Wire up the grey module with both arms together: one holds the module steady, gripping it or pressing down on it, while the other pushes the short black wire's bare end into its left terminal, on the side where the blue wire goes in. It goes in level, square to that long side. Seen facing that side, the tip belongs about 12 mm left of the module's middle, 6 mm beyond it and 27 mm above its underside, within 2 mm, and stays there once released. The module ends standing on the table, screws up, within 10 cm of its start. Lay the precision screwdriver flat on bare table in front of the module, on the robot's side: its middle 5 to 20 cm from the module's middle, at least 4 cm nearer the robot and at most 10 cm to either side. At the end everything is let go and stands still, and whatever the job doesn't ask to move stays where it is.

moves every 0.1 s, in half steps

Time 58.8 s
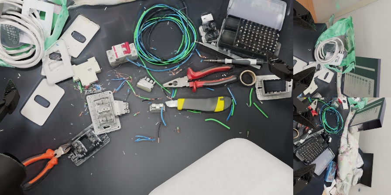C578 R576723335456558568584500554092e601713219 L409723312497558582600499504092e453716203

Le477494482
Le453486466
L493498493e442482458
L491498492e442478458
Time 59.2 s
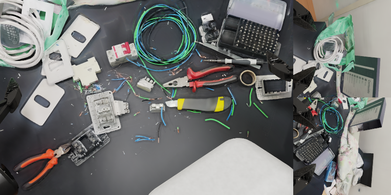C578 R576723335456558568584500554092e601713219 L410723313498557582600498504092e445714198

L491500492e444474458
L491500494e446470460
L478502488497496506500e436462457
L470502485497496508500e433456452
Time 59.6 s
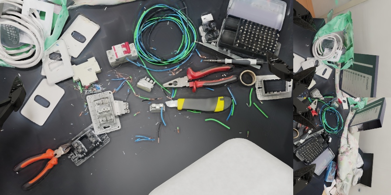C578 R576723335456558568584500554092e601713219 L413723314501556583600496502092e436709191

L468502485495496507500e431450454
L470500487497494508500e430444456
L473496491499494506500e431438454
L489498494
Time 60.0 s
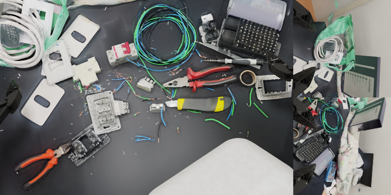C578 R576723335456558568584500554092e601713219 L410724312498557582600499503092e428704186

L490498496
L496498499e465466480
Le469470481
L501504496
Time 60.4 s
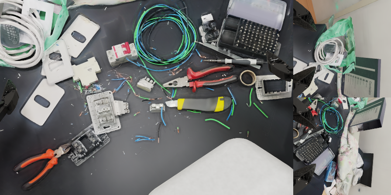C578 R576723335456558568584500554092e601713219 L409724312497558582600500504092e425700183

L506498501
L504498501
hold
hold
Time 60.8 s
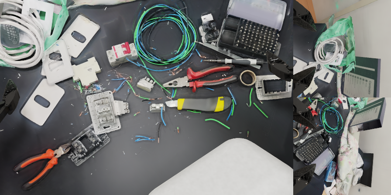C578 R576723335456558568584500554092e601713219 L409723312497558582600499504092e424699183

hold
hold
hold
R486504498500488500500 L519504497494500499500
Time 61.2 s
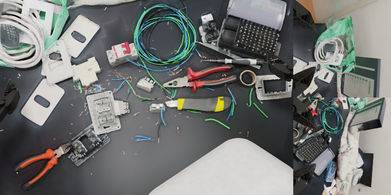C578 R575723335454558567583500556092e602713220 L410724311497559581600499504092e424700184

R472508495498474500500 L538508492488500498500
R457516491496456497490 L572506492484504499487
R441518490497442495490 L591508489478504500487
R435522489497436495485e581472560 L605504489476504498480e510518585
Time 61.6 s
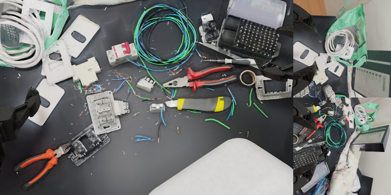C578 R564725333434560546558500582084e612710227 L424728308498570571600499504081e427704195

R431520490499434496490e575468575 L607500494478504498486e470482560
R435522489497436493488 L603518479469502501483e446458546
R431522488497434493492 L619528469464504500489e433444548
R431522488499432494489 L624538460457504501486e438440554
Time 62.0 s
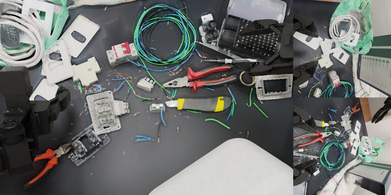C578 R549729330423563509512500599070e623704245 L444729306500581559600498503063e421699204

R431524486499434496492 L617546457457504503490e459452564
R432526482501434496491 L605542465467508505489
R432526481501434494494 L600534472473508502493
R434528481501434494494 L604534471474506500493
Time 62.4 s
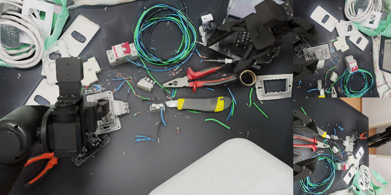C578 R535735325430565472463500593061e619699266 L466737299501593538600498501051e416692218

R434528481503432496500e441470610 L593536467475504504495e478436582
R433530475503434496500e428470603 L591538465475506504500
R440534472503434494500 L591540463475508504500
R435536467503432494500 L593540467477506502500
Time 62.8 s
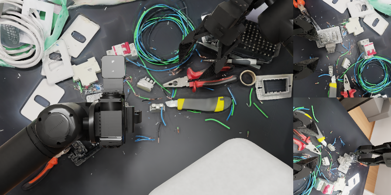C578 R522742318453568443422499563058e601694286 L486745291501598520600499500048e417683234

R435536467503434496500 L591540467477506502500
R441534468505436497500 L589540466477504502500e552488576
R448538471507436493500 L587540468477504502500
R461530479505450493500 L567532475484504501500
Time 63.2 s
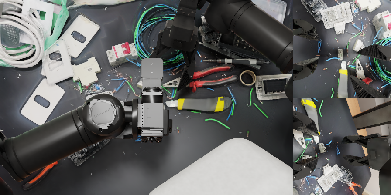C578 R509749309483569429402497521058e575684299 L503753285500600504600500498048e427682248

R479522492505466493500 L550522482488502500500e538490541
R499516504505484493500 L524510490494502501500e518482527
R510512512506494491500 L504502503
R509504508
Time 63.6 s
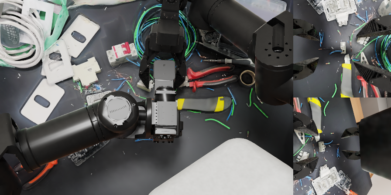C578 R507751309492570430401499511058e558678299 L507755283500600499600500497048e431681252

R504502503e506500501
Re510500504
Re512500504
Re512500504
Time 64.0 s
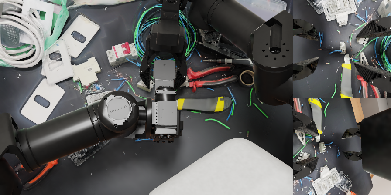C578 R508751309492571430401500511058e558678299 L507755283500600499600500497048e431681252

Re512502504
Re512502504
Re512502502
L500508502500498500488
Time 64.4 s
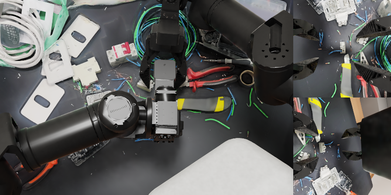C578 R507751309492571430401500511058e558678299 L508755283500600500600500497046e431681252

L500516502500494500488
L500526500500492500478
L500532500498494500483e500478514
L498532500498496500485e498468522
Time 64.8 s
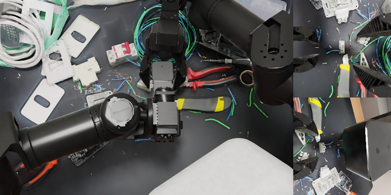C578 R508751309493571430401500510058e558678299 L508761284501600499600499501025e431680253

L491526505501498504492
L496526499
L500526498
L499516496e500484510
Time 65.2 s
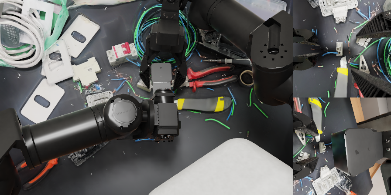C578 R508751309492571430401500511058e558678299 L507765284500600500600500502019e432679254

L501506496e498482512
hold
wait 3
L500502498
L500506498
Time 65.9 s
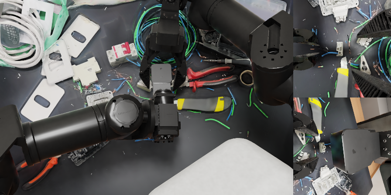C578 R507751309492571430401500510058e557678299 L507766284499600500600501502019e432677256

L500510498
L500512500e502482512
L500510500e502478514
L493508503
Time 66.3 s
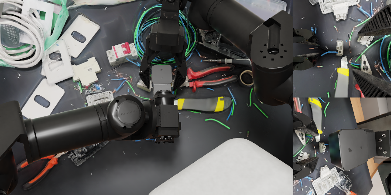C578 R507751309492571430401500510058e557678299 L508767284500600500600500502019e432675257

L496510499
L500500500
hold
hold
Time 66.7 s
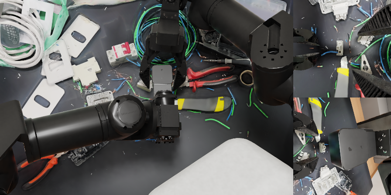C578 R507751309492571430401500510058e557678299 L508767284500600500600500502019e433675258

hold
L500502500
L500504500
L498504500500500500495
L498502500500500500495e499492504
L498502500500500500491e499492504
L498502500500500500492
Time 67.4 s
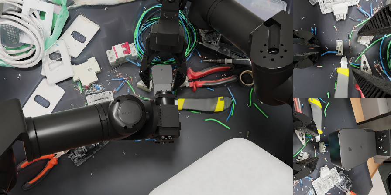C578 R507751309492571430401500510058e557678299 L508767284500600500600500502012e433674258

L500504500500500500493
L500504498500500500495
L500502498500500500495
hold
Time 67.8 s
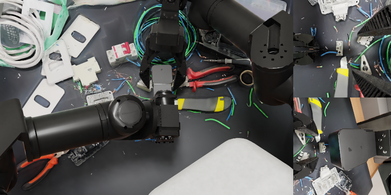C578 R507751309492571430401500510058e557678299 L508768284499600500600501502002e433674258

hold
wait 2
L500502498500500498505
hold
hold
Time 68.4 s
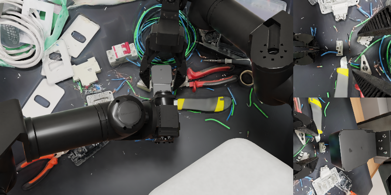C578 R507751309492571430401500510058e557678299 L508768284500600500600500502002e432673258

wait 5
L490484496
L483466493
L478450498500518500500
L478446500500538500500e485438516
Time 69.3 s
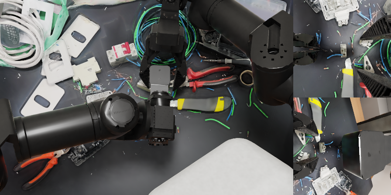C578 R507751309492571430401500510058e557678299 L505761282500600499600500492002e430669258

L485464508502552500500e504440527
L490486509502562500500
L494498509502564500500
L496498513502562502500
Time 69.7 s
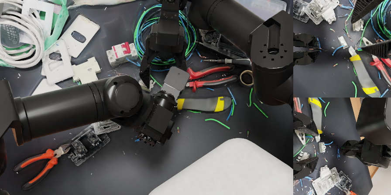C578 R507751309492571430401500510058e557678299 L503758282500600499586499449002e433661264

L498496510502562502500
L498496510502564500500e532498517
L498496510502564500500e528506513
L505496507500562498500
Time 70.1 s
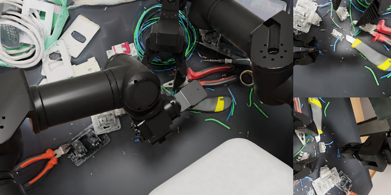C578 R507751309492571430401500510058e557678299 L502759283499600500552500415002e440659268

L507494505500564498500
L508492501500564498500
R497512491501498504495 L511492498500564498500e510460514
R495524483503494509495 L509492497500566500500e507420519
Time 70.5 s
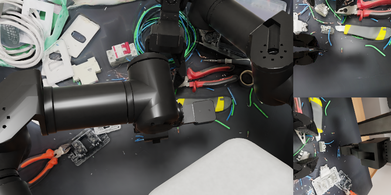C578 R507752309492571431400497509056e557678299 L504758284501600500508500400002e442656269

R496534473501492508491e477522478 L492494501501568504500
R493536470501494508494 L486498498501566504500
R502534478 L484500499501566504500
R501526480 L484498499499566504500
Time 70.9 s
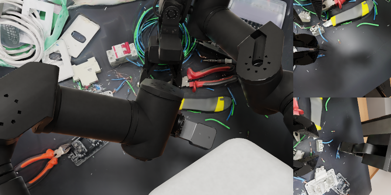C578 R506758304491572431400492505049e554682295 L505758284501600500459501409002e444640271

R499520482 L484498501501564504500e495458495
R499520480e518508503 L485500504501564504500e489474492
R500514488e527502511 L490502496498562502500
R501502494 L489500504500562502500
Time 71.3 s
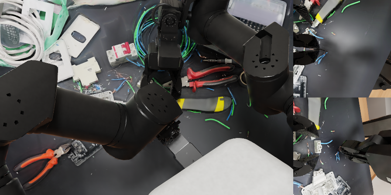C578 R506761301492572431400493505049e556682296 L504758284501600499421501439002e444633271

R494496497497502504495 L486498510502562502500
R500500498500502500495 L488498510502562502500e481500493
R500502498500500500490 L488498510502560502500e473516493
R506500501500498500490e489502494 L497500506500556498500
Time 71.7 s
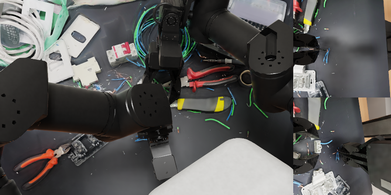C578 R506760301491572431400492505041e558682297 L503758284501600500402500482002e443632270

R494502497498502500490 L500504512500544500500
R504504499500500498490 L499508520502530502500e494526501
R498500498500500502490 L502514525502514500500e482546499
R502500502500500500490 L509520522
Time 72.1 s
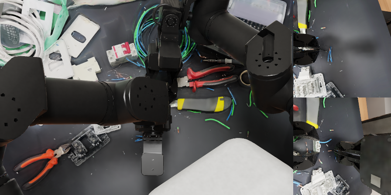C578 R506761301491572431400492505031e557682296 L503760287500600500400500501002e442635270

R500500502500500500490 L506512515
R498500500500500500495 L503502507e496512499
R500500498500500500495 L504498503e494508499
R500500498500500500495 L501498504
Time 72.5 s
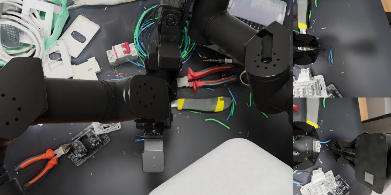C578 R506761301491571431400492505031e557682296 L503761288500600499400500501002e442638270

R502500502500500500505 L501498506
L499498504
hold
hold
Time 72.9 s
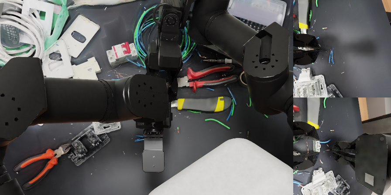C578 R506761301491572431400492505031e556683296 L503761289500600500400500500002e442638270

hold
Re506498503
Re505498505
hold
hold
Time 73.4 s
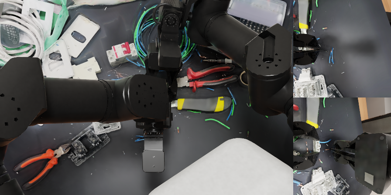C578 R505761301490571430400492506031e556683296 L503761289500600500400500501002e442638270

hold
hold
hold
hold
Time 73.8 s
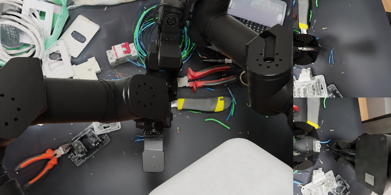C578 R506761301491571431400492505031e556683296 L503761289500600500400500501002e442638270

hold
L503500507
L504500511
Re509498506 L503500509e488524496
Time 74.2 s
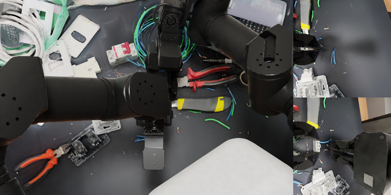C578 R506761301491572431400492505031e557683296 L503761290500600500400500501002e442638270

Re509498506 L503500507e483530493
L507502509
L507502507
L502502502
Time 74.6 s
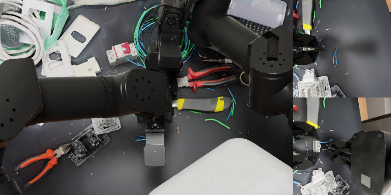C578 R506761301490571431400492506031e557683295 L504761291500600500400500500002e440642270

Le492514497
Le492514497
hold
hold
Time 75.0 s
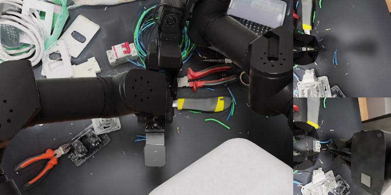C578 R506761301491571431400492505031e557683295 L504761291500600500400500501002e439643270

hold
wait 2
L502500502
L501500508
Re510498504 L500500510
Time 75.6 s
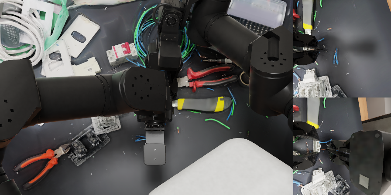C578 R506761301491572431400492505031e557683295 L504761292500600500400500500002e440644270

Re510498504 L503500509e491522494
L503500507e489526494
L503500507
L502500511
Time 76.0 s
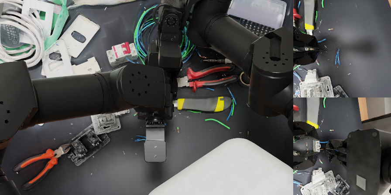C578 R506761301491571431400492505031e557684295 L504761294500600500400500501002e438647269

L500500510
L500500510e494518497
L500500510e493522495
L503500509
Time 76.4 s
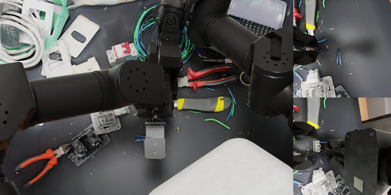C578 R506761301491572431400492505031e557684295 L504761295500600500400500501002e438649269

L501500506
hold
hold
R500500500500500500517 L500500500502500500514
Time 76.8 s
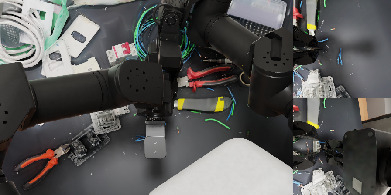C578 R506761301491571431400492505032e557684295 L504761296500600500400500500003e438649268

R500500500500500500517 L500500500500500500509
R500500500500500500513 L500500498500500500506
R500500500500500500505
hold
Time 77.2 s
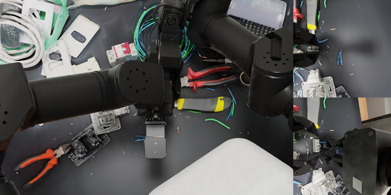C578 R506761301491571431400492505047e557684295 L504761296500600500400500500010e438649268

hold
hold
R501488508 L500486498
R501476516 L501474496
R504456535 L499452496
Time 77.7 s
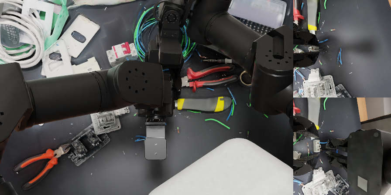C578 R506758303491571430400493505047e560682297 L504758295500600500400500500010e436647268

R504442547 L493440491
R524446549508522501500 L461444489494492499500e452480474
R553460545512536498500 L431456488488486498500e438486461
R581468536516548499500e742430535 L413468489488482498508
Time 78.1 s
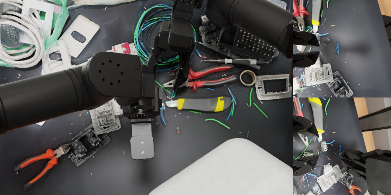C578 R511750312479574436403492522047e580674303 L494748292501600494400500494011e427643262

R581468526518554501500e725430499 L407470488488482500508
R580472520518554501500e696438470 L403474488486482500510
R575476515516550499500 L402476492486480498506
R563482513515548496495 L402476492486480498508
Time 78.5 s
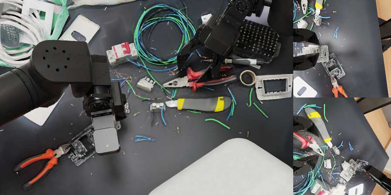C578 R526745318458581459420488558047e617663298 L475742288503599484402500482021e416640252

R562486517515548494495 L402476490488482498506e456504448
R562494517515546492495 L416480494490484498507e463508455
R560498516514546490500 L432484495490484496500
R559506514514546488500 L452488496492488497500
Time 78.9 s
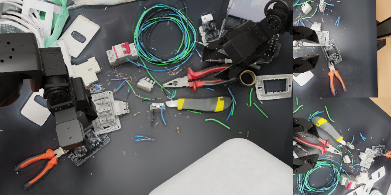C578 R539745323454588485445485582042e634656287 L459739286507597477404500472028e410640244

R557510514514546486500 L462490498496492499500
R555514511511546484500 L480494501
R555518509509546483500 L493498503
R553520511509546483495
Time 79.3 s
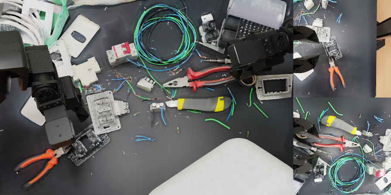C578 R552749327465593509476482595041e640653282 L456738286508597476405500470028e408640243

R553520513507546481495
R543516511505538485500e490520509
R533512512504532487500e486526510
R525512508502526490500
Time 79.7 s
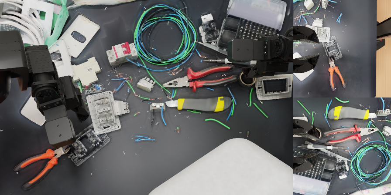C578 R562753330481596520502480598037e638656283 L456738286508597476405500469028e409640243

R513508504501516494500
R509504506501508496500
hold
hold
